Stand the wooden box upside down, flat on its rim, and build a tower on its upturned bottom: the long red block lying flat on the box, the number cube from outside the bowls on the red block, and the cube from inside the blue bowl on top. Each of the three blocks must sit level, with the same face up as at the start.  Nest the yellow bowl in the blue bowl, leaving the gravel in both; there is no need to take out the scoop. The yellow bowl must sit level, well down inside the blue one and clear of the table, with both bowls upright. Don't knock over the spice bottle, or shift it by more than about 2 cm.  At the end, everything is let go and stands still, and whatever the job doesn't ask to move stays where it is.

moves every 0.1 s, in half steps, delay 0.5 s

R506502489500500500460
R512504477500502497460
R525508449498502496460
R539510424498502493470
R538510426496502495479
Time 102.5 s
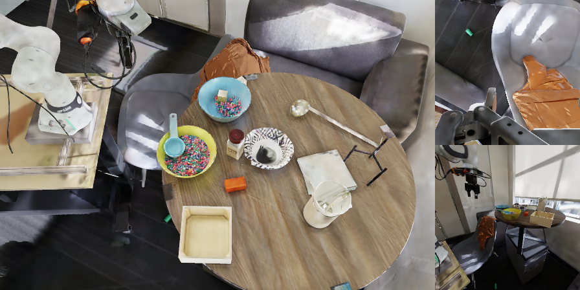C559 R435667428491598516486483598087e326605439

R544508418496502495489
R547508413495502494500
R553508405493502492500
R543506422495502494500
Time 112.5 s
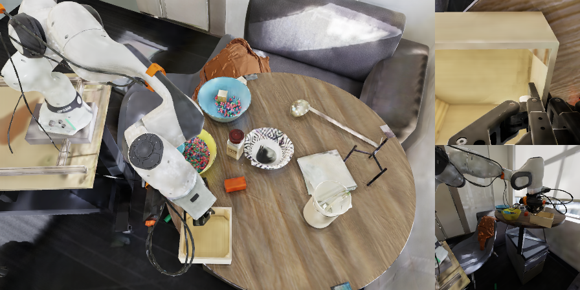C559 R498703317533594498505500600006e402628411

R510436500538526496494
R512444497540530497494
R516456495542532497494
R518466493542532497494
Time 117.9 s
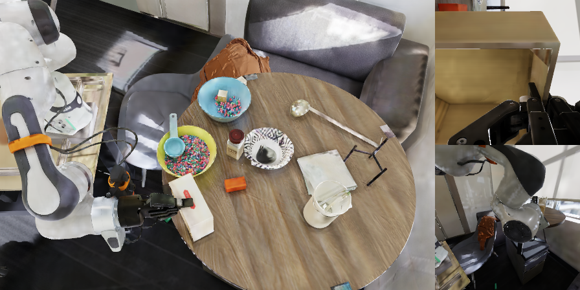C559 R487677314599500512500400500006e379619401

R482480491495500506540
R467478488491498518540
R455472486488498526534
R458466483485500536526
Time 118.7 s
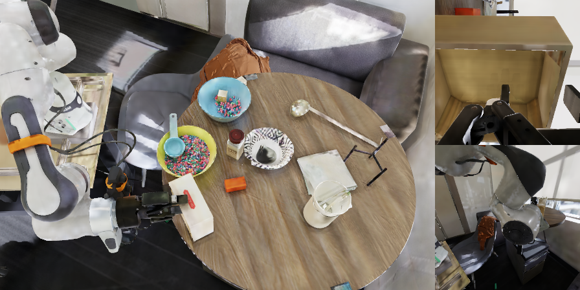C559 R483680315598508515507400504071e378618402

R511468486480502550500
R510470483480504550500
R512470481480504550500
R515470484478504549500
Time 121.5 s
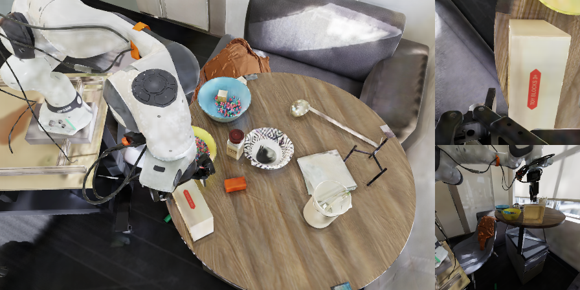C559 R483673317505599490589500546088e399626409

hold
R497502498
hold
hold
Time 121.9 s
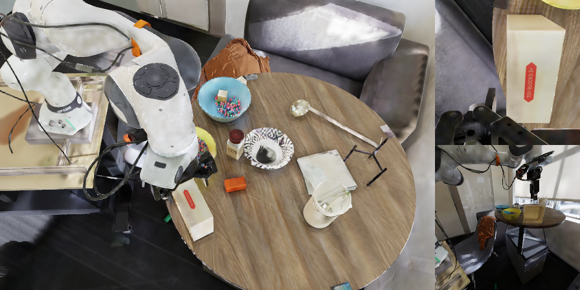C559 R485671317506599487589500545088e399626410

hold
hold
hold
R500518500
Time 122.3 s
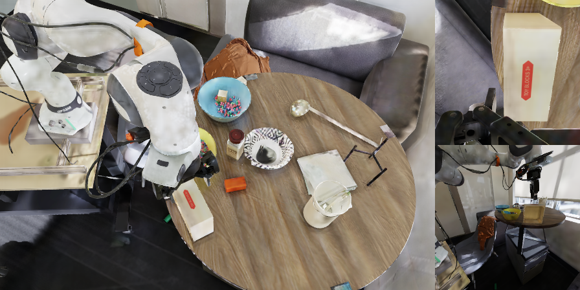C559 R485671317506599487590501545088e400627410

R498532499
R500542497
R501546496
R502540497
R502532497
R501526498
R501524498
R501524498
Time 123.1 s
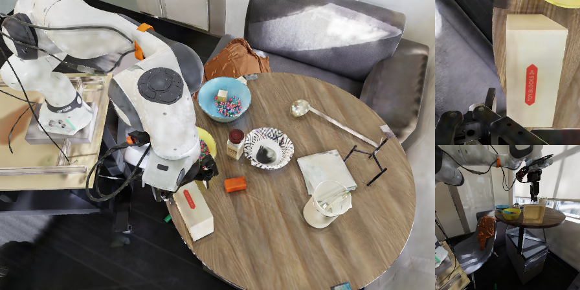C559 R485675316505599488590501544088e400627410

R500524500
R502516501
R500510503
R500504503
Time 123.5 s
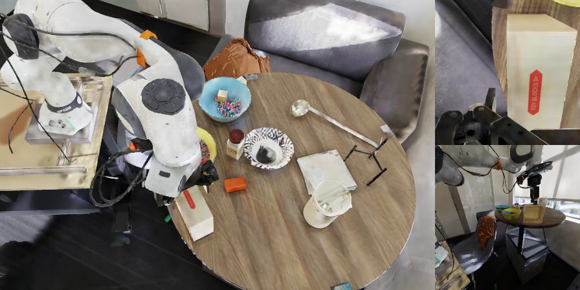C559 R485679316504599488590501544088e400627410

hold
hold
hold
R498502503
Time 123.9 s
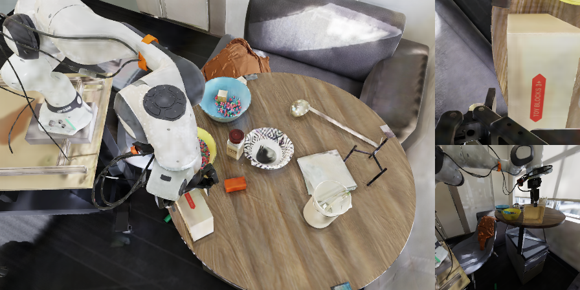C559 R485682315504599488590501543088e400627410

R496500505
R496498505
R498498503
hold
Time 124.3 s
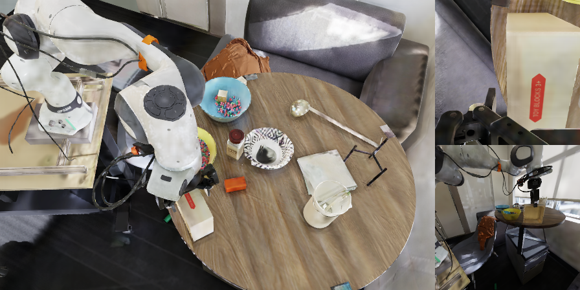C559 R485682315505599487590501544088e400626410

hold
hold
R504502498
R504500498
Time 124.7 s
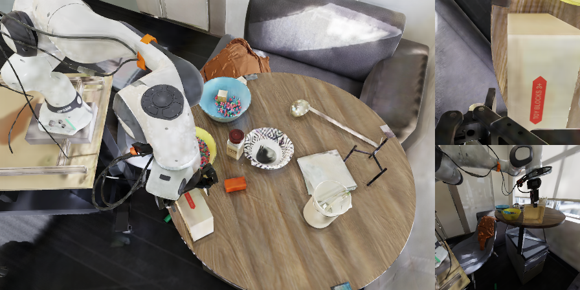C559 R485682316506599487589501545088e399625411

R504500498
R504500498501500498460
R502500497501500498460
R502500497500500500460
R502500497500500500460
R502500497500500500460
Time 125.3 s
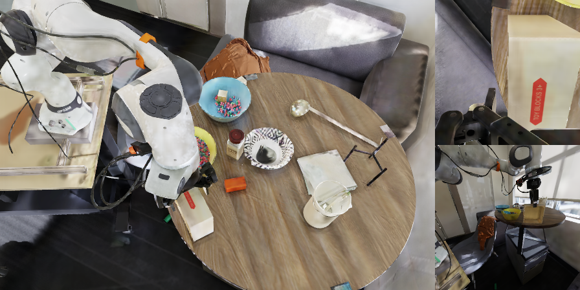C559 R485682316506599487589500545088e399625412

R502500497500500500460
R504494495504502495460
R502488494504502491460
R506476492509506482490
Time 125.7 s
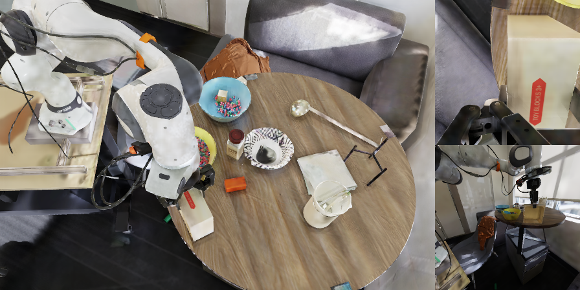C559 R485682316506599487589500545062e399625411

R510464493512510474490
R513456492515514464490
R515452494517516458490
R514460498519518454490
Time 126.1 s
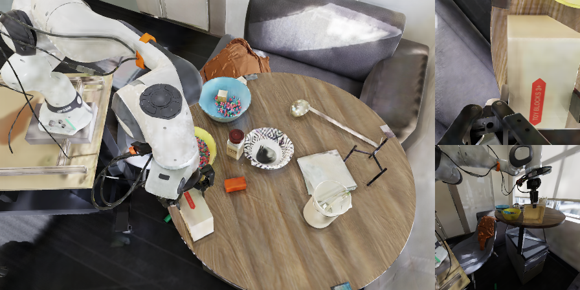C559 R485682316507599488590500545062e398625411

R512470504520518453490
R511484508520518450490
R510494513520518450490
R507502518518518449490
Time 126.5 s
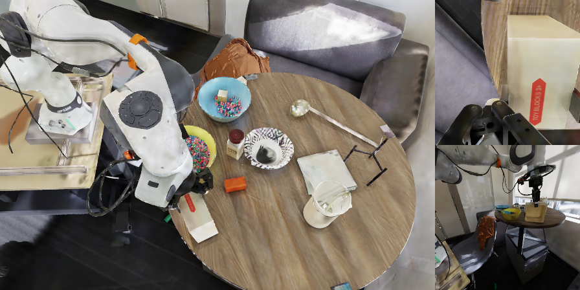C559 R487678313520598492591484539062e396624409

R506506519517516450490
R504510521515516449490
R503514522513518450490
R502518521513518450490
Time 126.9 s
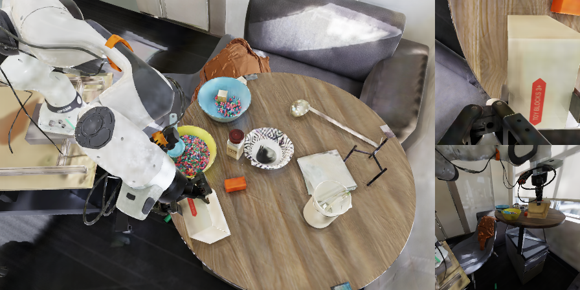C559 R490675310543590497587460528062e391621409

R502522521513518450490
R502526521510520450490
R503530520507520450490
R504536518506520452490
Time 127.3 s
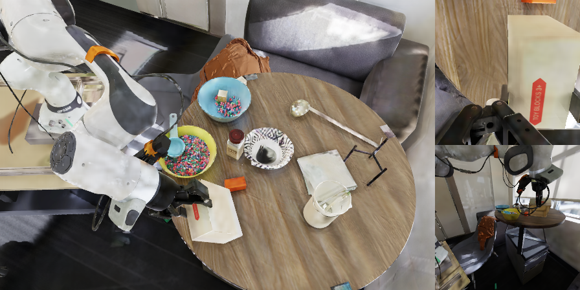C559 R493677309564577498576437517062e387618410

R502538517505518456490
R498530513504514465490
R497522508502512474490
R499516504501510478490
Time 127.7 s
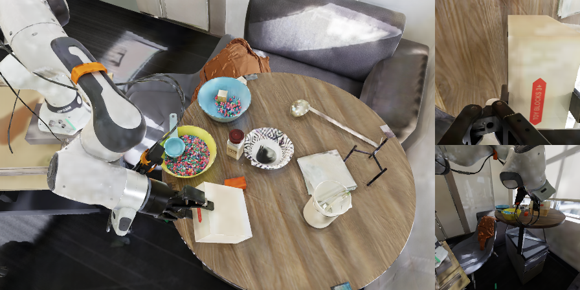C559 R496683309582558495558419507062e384616410

R503512502502508481490
R503512502502506484490
R503510500501504486490
R503510500501504486490
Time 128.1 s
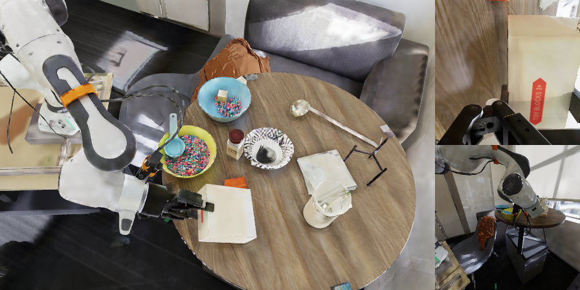C559 R497689311591541490542409502062e384616410

R503508500501502486490
R502508501502502487490
R500506503502500491490
R499504504502500494490
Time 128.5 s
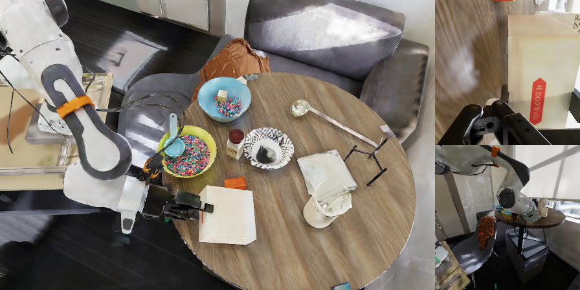C559 R497693312593535486536407501062e384617409

R499502504
R499502504
R499502504
R499502504
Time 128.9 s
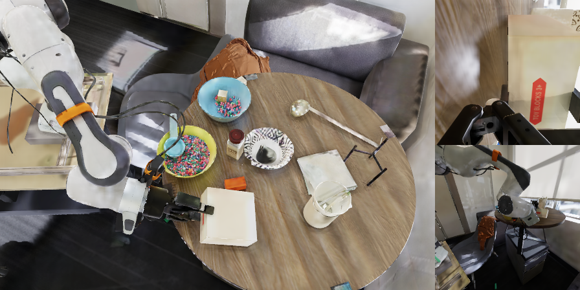C559 R498694311594531485532405500062e385617408

R499502504
hold
hold
hold
hold
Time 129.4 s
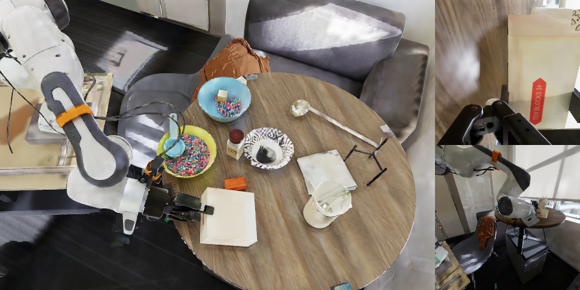C559 R498694311594531485531405500062e385617408

hold
hold
R500498500500500500526
R500498500500500500525
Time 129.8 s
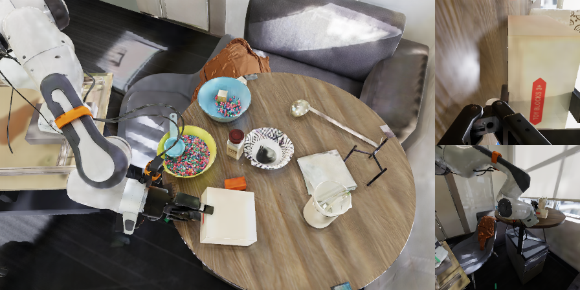C559 R498694312594529485530405500062e385617408

R500498500500500500526
R500498500500500500519
R501500498499500504510
R502502497500500507500
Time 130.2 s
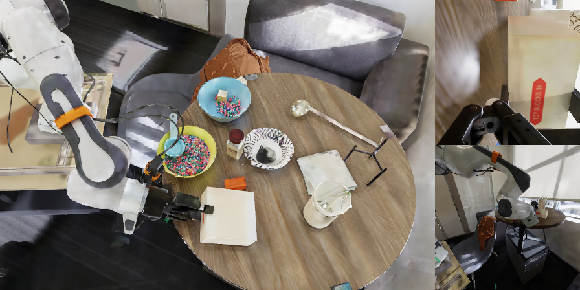C559 R498694312594529485530404500062e385617408

R507508498500500520500
R510514497500500530500
R514516495500502543500
R516516492500504547500
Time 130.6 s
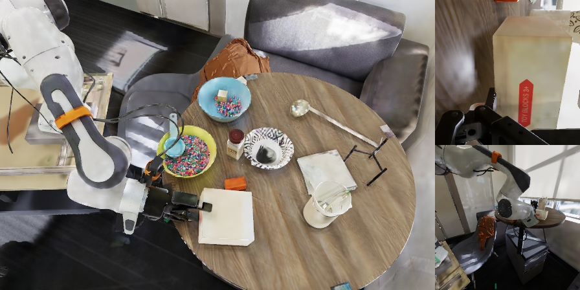C559 R498694312594529485530404499088e385617408

R508514489500504547500
R501512486498506543500
R484506481497506540500
R474500478497508538500
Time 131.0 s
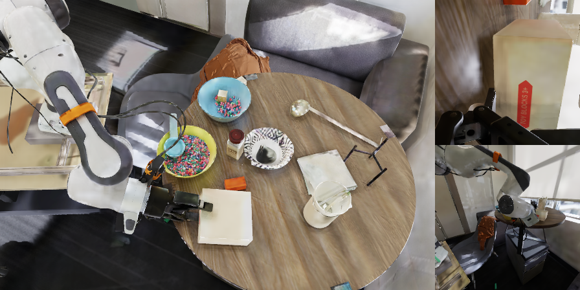C559 R498697313591540488540408500087e386617409

R470480480496508539500
R470462483497506540500
R481438496495504544500
R491422508494502545500
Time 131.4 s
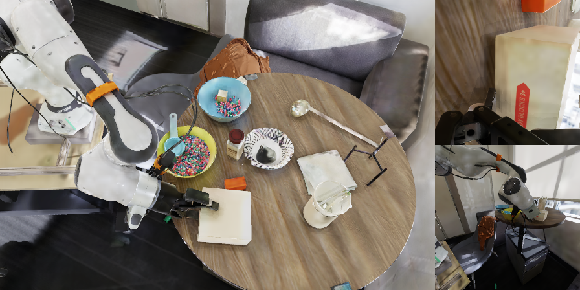C559 R498700314580560489560420500087e388617411

R511424528490500547500
R529432544487498548500
R547452558485496544500
R556468562483494540500
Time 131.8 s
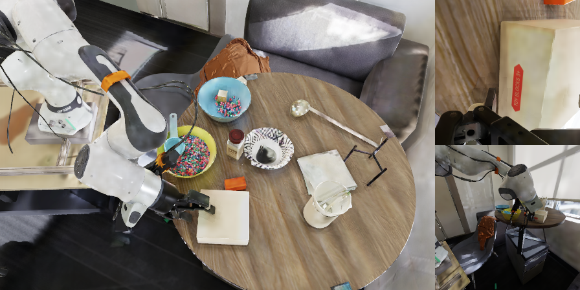C559 R493698312565575488576435501087e388616414

R555480553483496532500
R557490547482496531500
R559496544482496531500
R559498541483496530500
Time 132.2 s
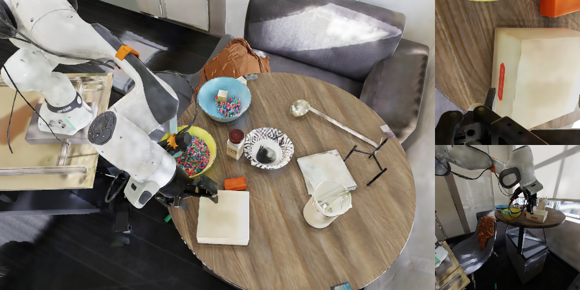C559 R495689319545588486589456506087e389615419

R552496527486498522500
R547496518486498519500
R540496510485498516500
R536494509485500516500
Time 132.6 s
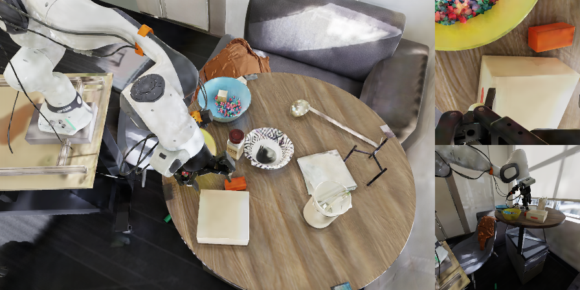C559 R502688331530594482595472513087e394616423

R536494509488500513500
R534492508489500512500
R529492504488500509500
R527490500488500509500
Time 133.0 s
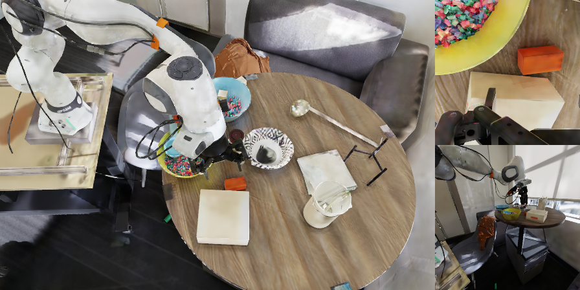C559 R508689338521596479597483517087e399619425

R526490502490500507500
R528490503490500507500
R526492502490502507500
R523490500491502506500
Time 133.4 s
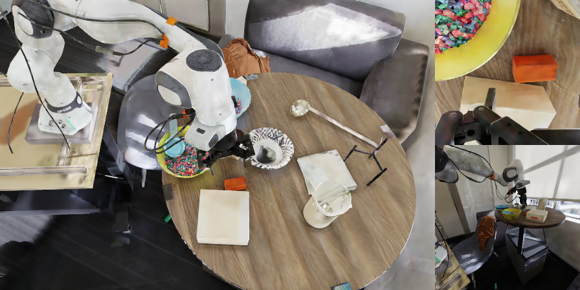C559 R511690341515596477598489519087e402622425

R519490494490502503500
R516488492492502501500
R513488492492502501500
R513488492492502501500
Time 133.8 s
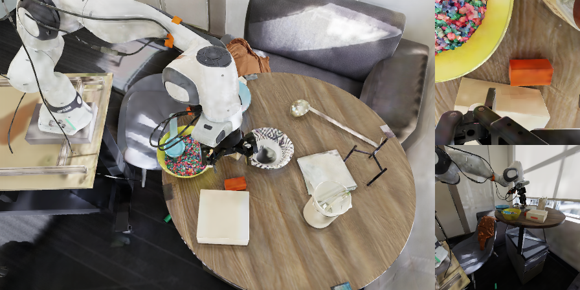C559 R512690343512596476598493520087e404623426

R513488492492502501500
R512490497494502501500
R510494497
R504498498
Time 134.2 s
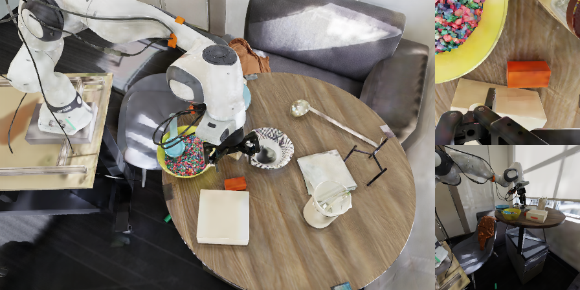C559 R513691343511596475598494521087e406625426

hold
hold
hold
hold
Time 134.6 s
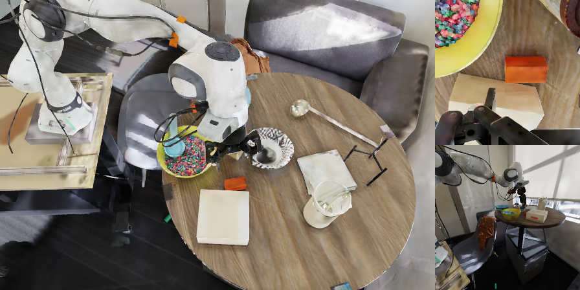C559 R515689343510596472598495520087e407625426

hold
hold
R499528494503500502494
R500552487504502505494
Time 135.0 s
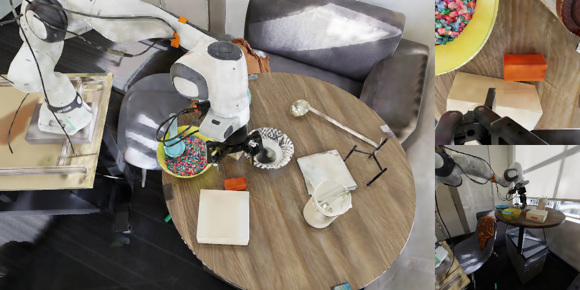C559 R515689342510595472598496520087e407626426

R502570484505502506495
R505560484504502505500
R511552486
R513542490506500499500
R514536491505500496500
R515532494505500496500
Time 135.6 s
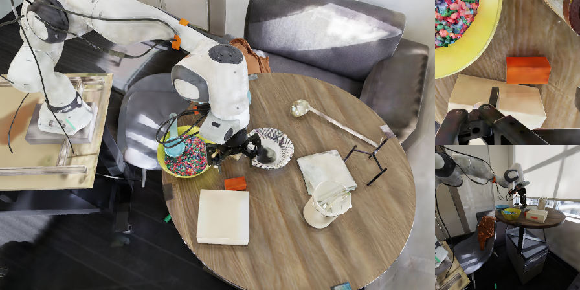C559 R514694341507596472598499519081e408627426

R515528494505498496500
R516524495505498494500
R518524496505498494500
R518522496505498494500
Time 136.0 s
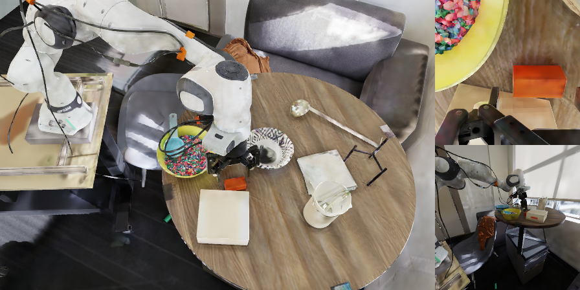C559 R513701339503596472598502518081e411631424

R519522494503498492500
R519520494503496492500
R518514496503496492500
R517510498503496492500
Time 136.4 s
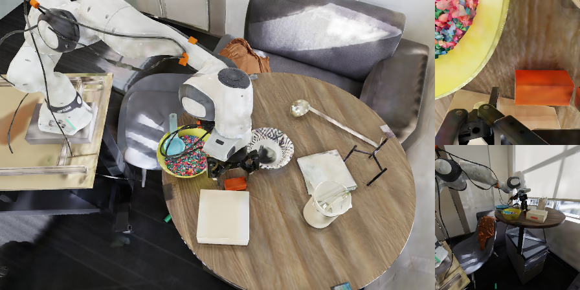C559 R513705338502596473598503517081e412633423

R518506499504496491500
R518504499504496491500
R518504499503496492500
R518504499503496492500
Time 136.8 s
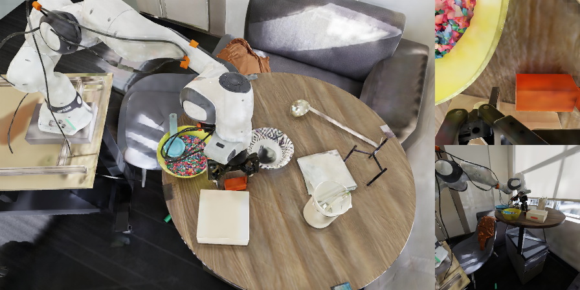C559 R513707338501596473598504517081e413633423

R514504498502496494500
R510504497
R504502498
hold
hold
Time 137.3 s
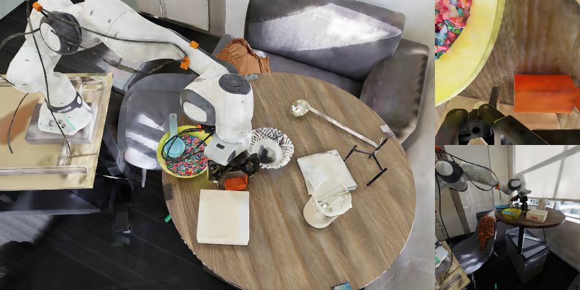C559 R514708338503596474598502517081e413634423

hold
hold
hold
R500500500500500500460
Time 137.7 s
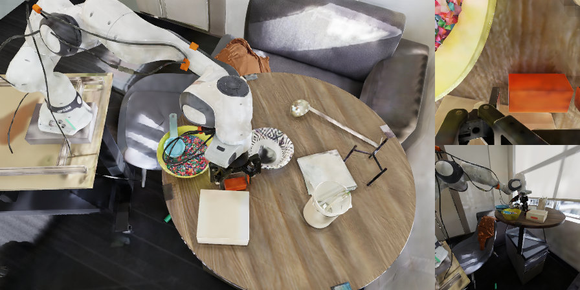C559 R515708337505597475598500519081e413634422

R500500500500500500460
R499498502500500500460
R499498502500500500460
R499500502500500500460
R499500502500500500460
R498488503500502500460
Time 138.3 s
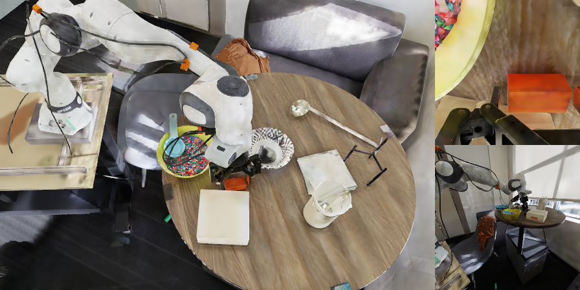C559 R515708337505597475598500519068e413634422

R497476508
R496446515498500499490
R493418522498500496490
R484396518498494496490
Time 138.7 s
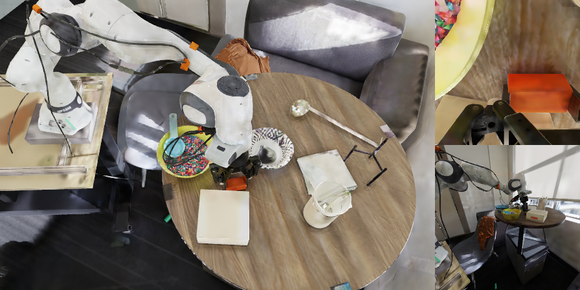C559 R515708337505597475598500519060e413634422

R473382510498490499490
R459396482498478503490
R451414456498468506490
R444446431500462507490
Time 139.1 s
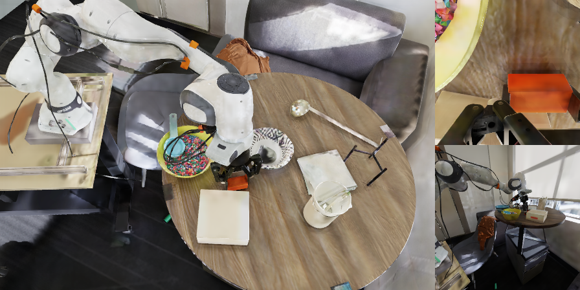C559 R517704338508596474598498520060e412633422

R445470419503460510490
R456488435504466508490
R464498438504466508490
R471506446502466507490
